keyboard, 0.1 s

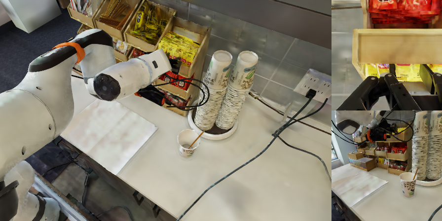R 26 514 590, 49 41 77, -84 1 54, 43. Camera 836, 0 82 57, 100 0 0

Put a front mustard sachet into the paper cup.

> d1 w2
